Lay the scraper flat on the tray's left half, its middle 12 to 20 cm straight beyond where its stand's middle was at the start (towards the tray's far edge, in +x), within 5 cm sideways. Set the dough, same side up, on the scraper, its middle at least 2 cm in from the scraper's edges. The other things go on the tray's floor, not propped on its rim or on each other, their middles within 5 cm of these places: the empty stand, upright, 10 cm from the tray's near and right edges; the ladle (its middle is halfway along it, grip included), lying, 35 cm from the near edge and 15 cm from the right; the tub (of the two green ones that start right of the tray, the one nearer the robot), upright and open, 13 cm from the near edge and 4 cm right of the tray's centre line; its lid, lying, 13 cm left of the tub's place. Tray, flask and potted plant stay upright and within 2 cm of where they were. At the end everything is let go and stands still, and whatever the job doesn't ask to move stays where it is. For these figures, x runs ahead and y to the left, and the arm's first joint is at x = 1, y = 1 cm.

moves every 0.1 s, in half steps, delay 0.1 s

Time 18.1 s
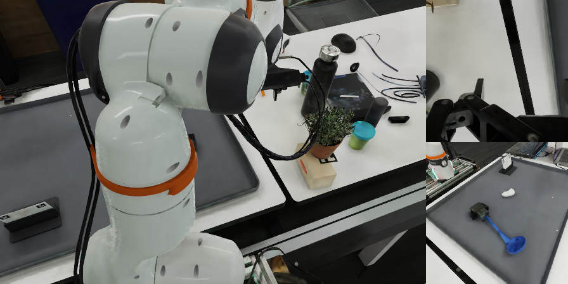C551 R535680431508599506401508493088e487563329

R590490521493500507500
R592490522493498507500
R592490522493498507500
R590492524493498507500
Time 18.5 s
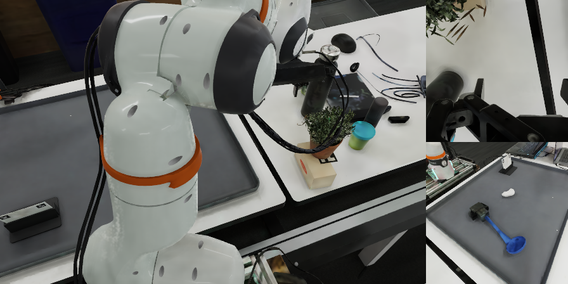C551 R549676431507600505400507495088e490566332

R590492524496498507500
R590490527496498507500
R590490527496498507500
R590490527494498508500
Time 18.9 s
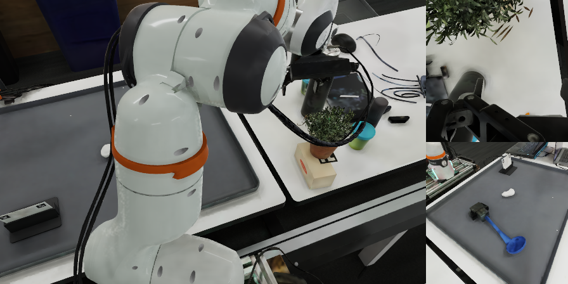C551 R563673432507600504400507497088e495569336

R592490528494498508500
R592492528496498507500
R593492530496498507500
R592492531496496507500
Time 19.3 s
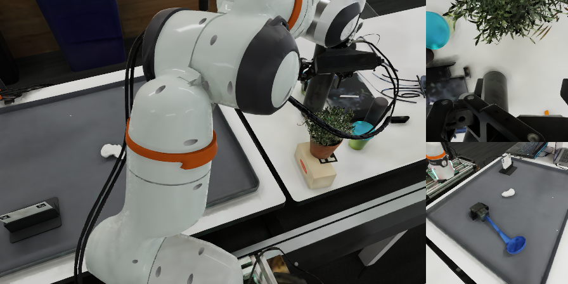C551 R578669432506600503400506499088e501573340

R589492531496496507500
R592500528496496507500
R592510522497496508500
R590518521497496508500
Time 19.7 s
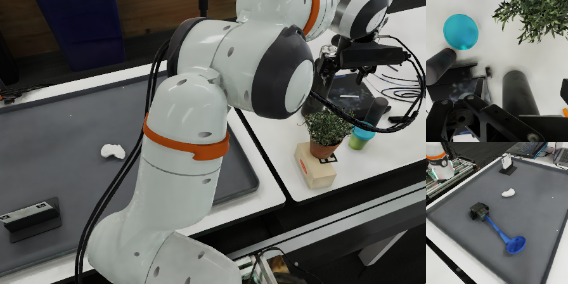C551 R592666432505600502400505500088e508580344

R583538511497496508500
R573554504498496507500
R564566499498496507500
R552576494498494507500
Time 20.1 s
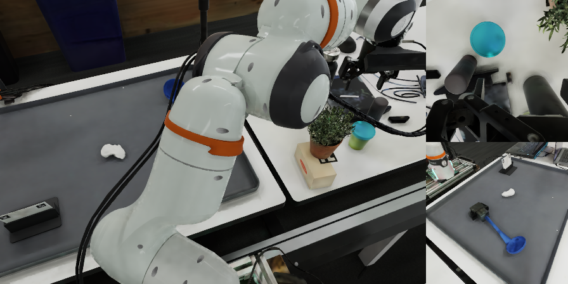C551 R606671429504600501400504503088e516588347

R544580491498494507500
R537578492498494507500
R525562503501494507500
R515558513504494504500
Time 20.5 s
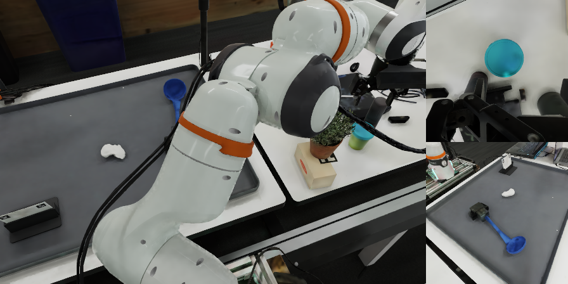C551 R613681423501600498400501504088e521593348

R510554521506494503500
R504552524504492501500
R501550524504492501500
R500546523504492504500
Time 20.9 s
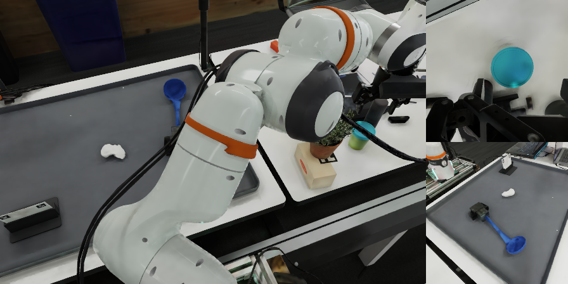C551 R615686422501600498400501504088e523596349

R498542521504494504500
R498538521506494503500
R500536523506494503500
R498534524506494503500
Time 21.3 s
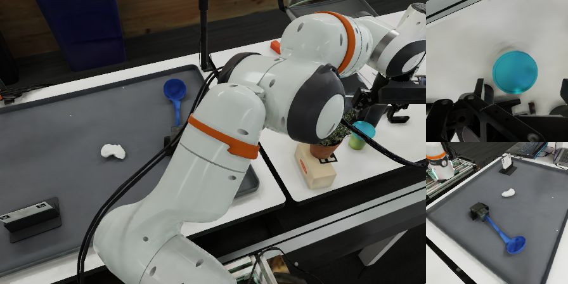C551 R616690421501600498400501504088e523597349

R497534523506494503500
R497528523506492503500
R495524524506492503500
R493520524506492503500
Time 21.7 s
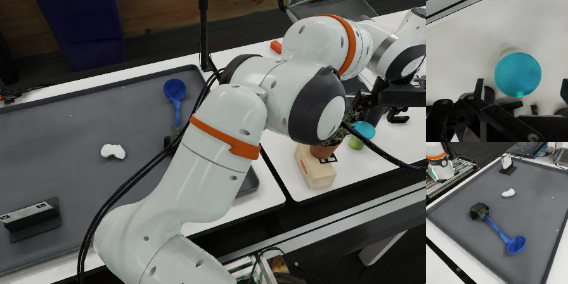C551 R616692421501600498400501504088e524598349

R493518524504494501500
R493518524504494501500
R493518524503494503500
R493516521503494503500
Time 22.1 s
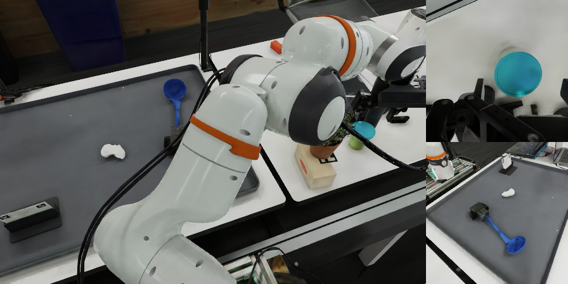C551 R616693422500600499400500503088e524599350

R497512517
R500506511
R503500506
R501496501
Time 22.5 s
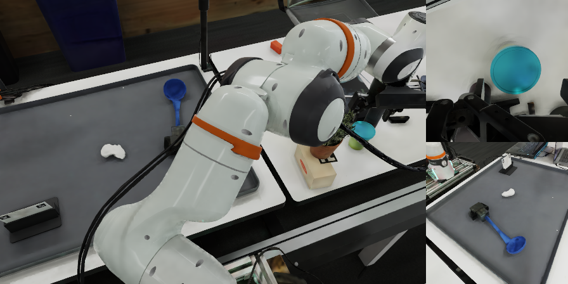C551 R615695424500600500400500501088e525601350

R501494499
R500496494
R499498493
R499500493
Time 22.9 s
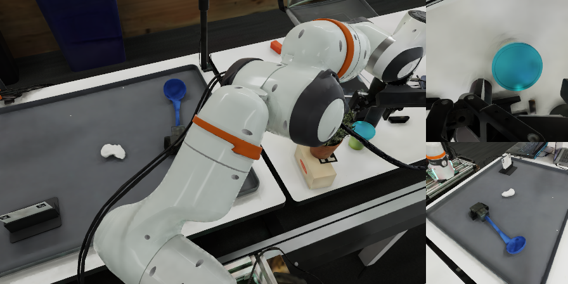C551 R616694425500600501400500501088e525601351

R499500493
R497500494
R496500496
R496500496
R494500497
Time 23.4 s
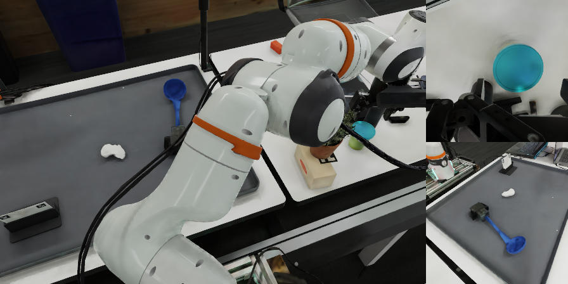C551 R616694424500600500400500501088e525601351

R496500499
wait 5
R501528501
R503558506
R506572509
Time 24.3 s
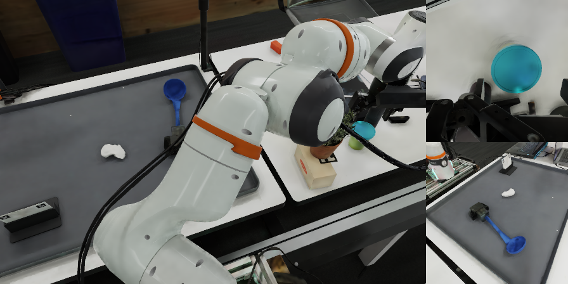C551 R615696424499600499400499501088e525602351

R510582513
R514580520
R515554521506500494500
R514530523506500494500
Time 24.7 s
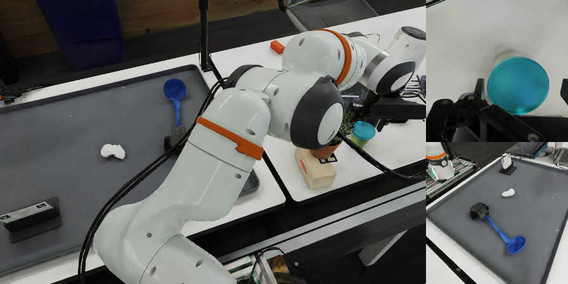C551 R614707423498600497400498501088e526606353

R512510521507500496460
R511498520507500496460
R511496517507500496460
R508496514506500497460
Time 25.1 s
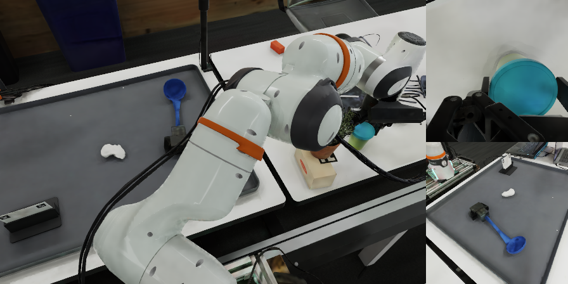C551 R615709424499600498400499501073e526608353

R506498509504500499460
R503498506504500499460
R503496506504500499460
R501496504
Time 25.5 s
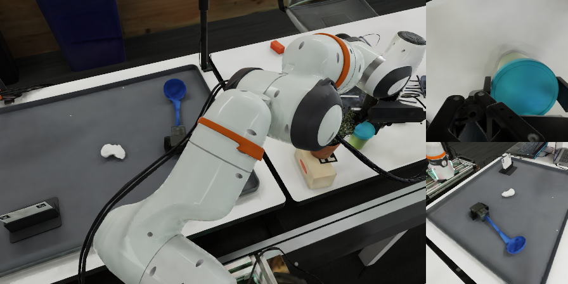C551 R615708424499600498400499501073e526607353

R500460503
R500424503
R500426503
R496442499
R494468491
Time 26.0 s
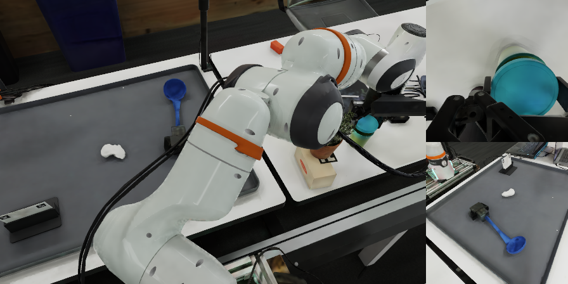C551 R616700426501600501400501501073e525605352

R493490487
R495500486
R495500486
R496498487
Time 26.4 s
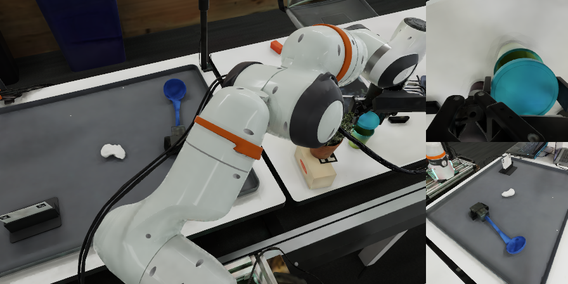C551 R616699426500600501400500501073e525603352

R496496490
R496496496
R494494500
R496496501
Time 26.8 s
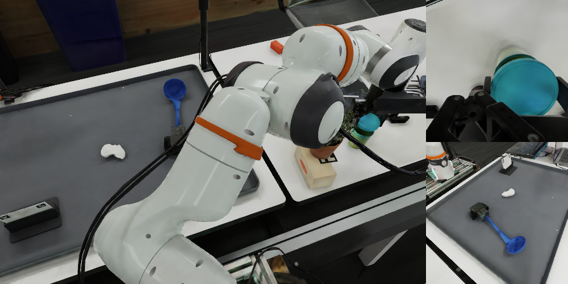C551 R615699425500600500400500501073e525603351

R497498500
hold
hold
hold
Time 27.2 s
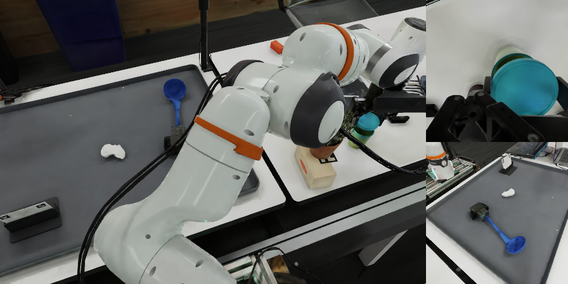C551 R615699424500600500400500501073e525602351

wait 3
R498476513500496500490
R494450525500492500490
R484414541500486500490
R477386553500480500490
R467378555501476499490
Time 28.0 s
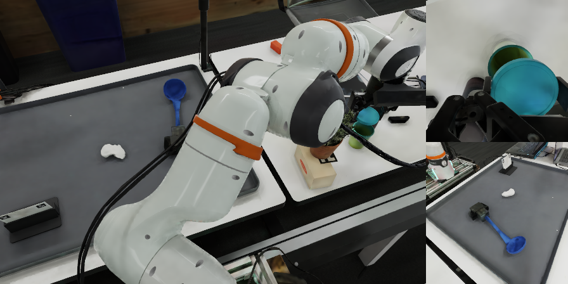C551 R613690428499600500400499497073e524600351

R460382553500472497490
R440394544499468499490
R422402537499464499490
R411424523497464500490
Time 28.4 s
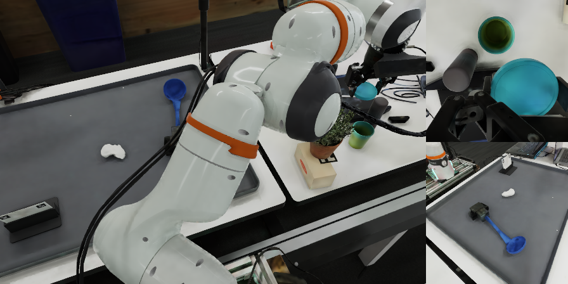C551 R605672435500600501401500486073e520595350

R405442509499466501490
R405460494499468501490
R403478480499472501490
R403490472500472500490
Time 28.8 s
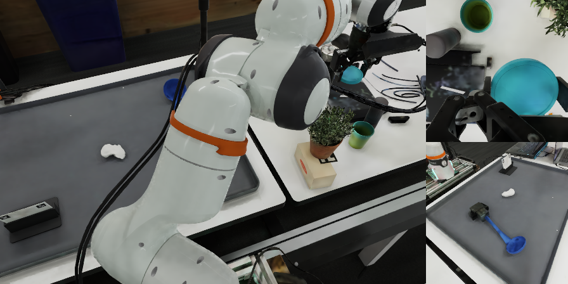C551 R592664438500600499404500472073e513586348

R403498469501474499490
R401506465503474500490
R402512462503476500490
R406516461504478499490
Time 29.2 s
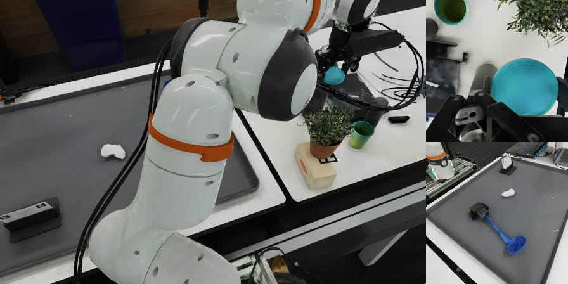C551 R577663434499600498407498462073e505577342

R409520458504478499490
R410524456506480497490
R413524456506480497490
R414526455506480497490
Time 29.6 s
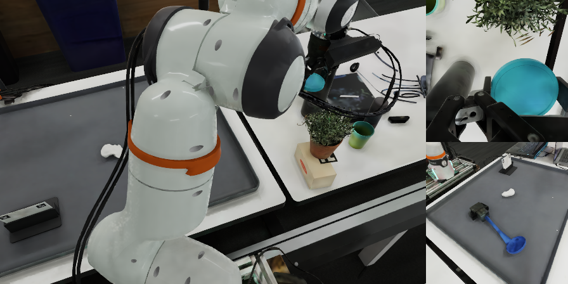C551 R563666429499600498411498455073e498569335

R416524456506480497490
R417524458506482497490
R419524459506482497490
R419522459507482499490
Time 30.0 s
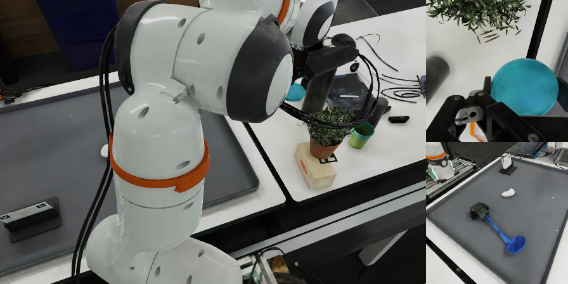C551 R551670424499600497414498449073e493564329

R420522461507482499490
R421522462507482499490
R421522462507482499490
R423522464507484499490
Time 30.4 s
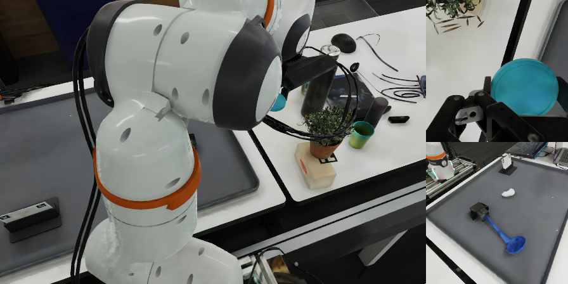C551 R538673418499600498418498442073e489561322

R421522465507484499490
R423520466506484497490
R424520468506484497490
R423520469506486500490
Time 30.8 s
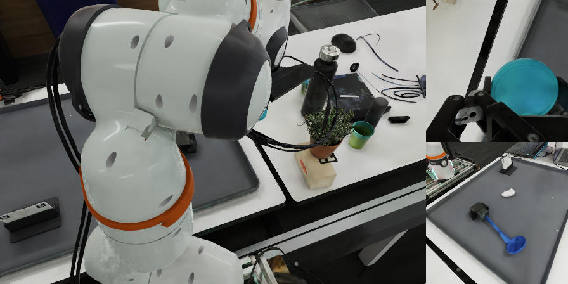C551 R523678412500600497424498435073e485558315

R423520469506486500490
R423520469507488499490
R421520471507488499490
R421520471507490499490
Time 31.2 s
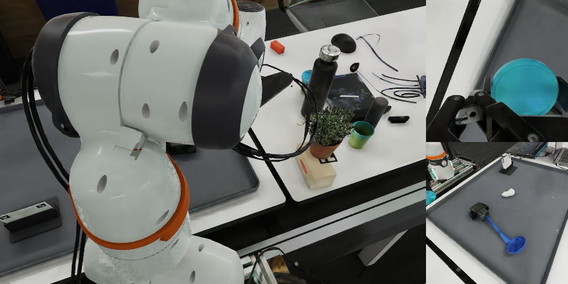C551 R510681406500600497430498429073e481557309

R423520472507490499490
R423518472507490499490
R421518473508490500490
R423518475507490502490
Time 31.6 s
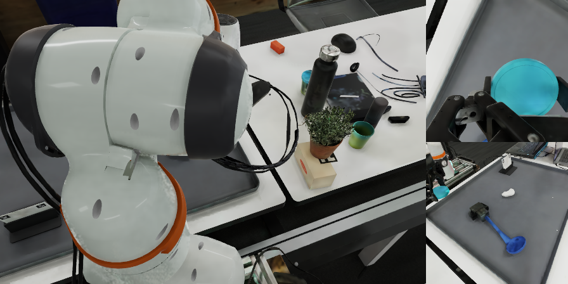C551 R497685401500600497435498424073e479556304

R420518475507490502490
R418518476507490502490
R417518478507490502490
R414520478507490502490
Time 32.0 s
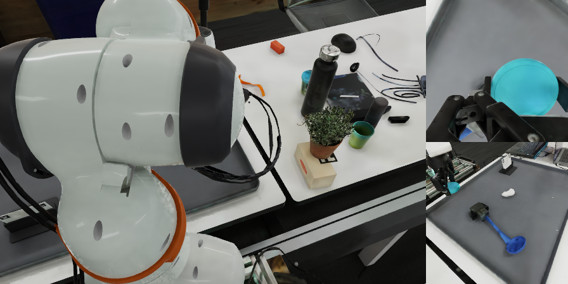C551 R484689395502600497442499419073e477555300

R413520479507490504490
R414518480507492504490
R411518480506492506490
R410518479506492506490
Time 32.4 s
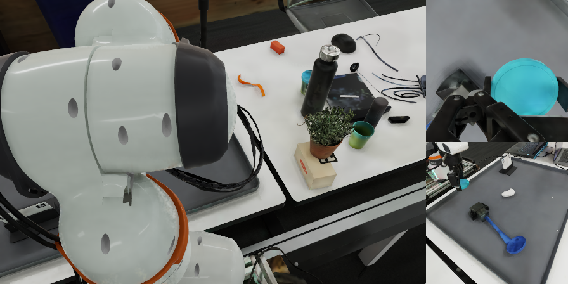C551 R473692390503600497447499415073e475555298

R408518480506492506490
R408518480507492507490
R407520482507492507490
R407520482506492506490
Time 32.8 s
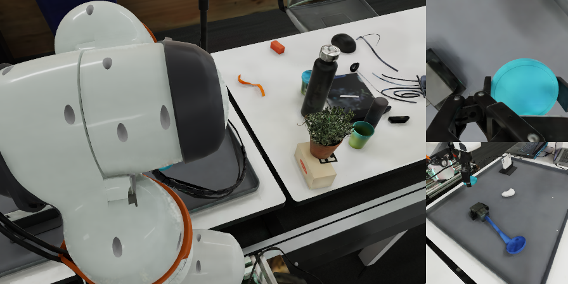C551 R459696384503600498454499411073e473555297

R406520480506492506490
R404520482504492507490
R404522482504492507490
R403526483503492509490
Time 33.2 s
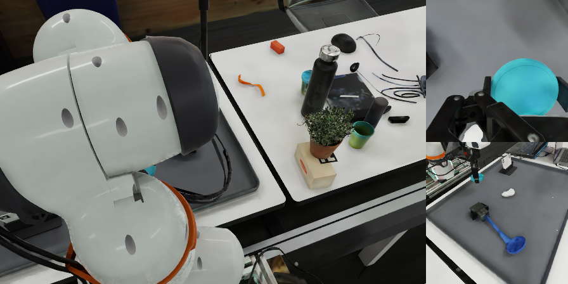C551 R446698379503600499461501408073e472555297

R400528483501492507490
R400530483501492507490
R397532483501492507490
R396532484500492508490
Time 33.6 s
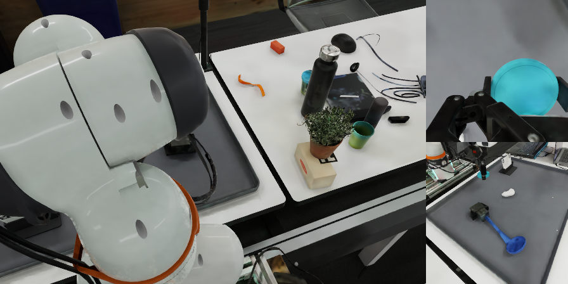C551 R436701374503600500467501406073e470556298

R396530484500492508490
R394532486498492507490
R391532489500492506490
R394534492500492506490
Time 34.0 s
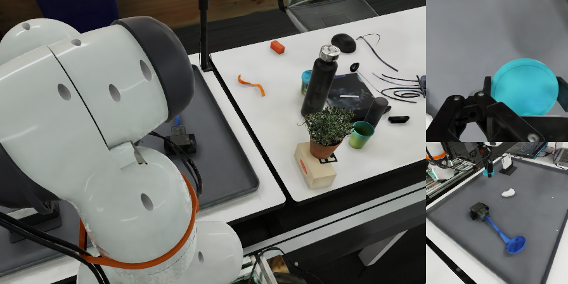C551 R422705367503600500474501403073e467556303

R417528500498494507490
R432536505498498507490
R443540511498500507490
R449544511498500507490
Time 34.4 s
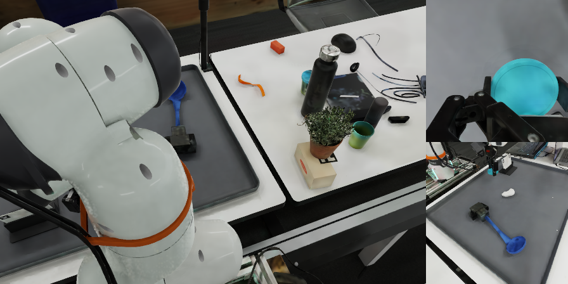C551 R413709365503600501479502402073e464558309

R450544509498500507490
R459534512498502507490
R464530515498504507490
R471526519499504504490
